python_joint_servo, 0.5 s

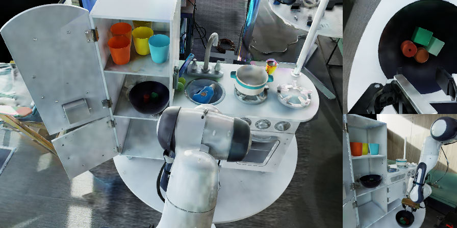R joints -3 31 1 -146 -6 184 63, 441 3 119, 7 3 -100, 88 48 8, 49. Camera -204 -18 1320, 65 12 -75, 19 -98 1
arm.servo_j([-0.044, 0.547, 0.012, -2.553, -0.097, 3.217, 1.107])
arm.gripper.move(0.049)

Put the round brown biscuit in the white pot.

arm.servo_j([-0.011, 0.604, -0.008, -2.403, -0.125, 3.067, 1.063])
